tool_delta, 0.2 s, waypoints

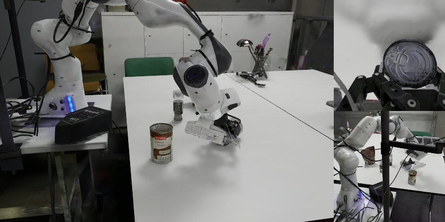R 208 426 891, 39 76 53, -79 -2 62, 74. Camera 465, 0 36 93, 100 1 0

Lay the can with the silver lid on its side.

R485494513499493496461
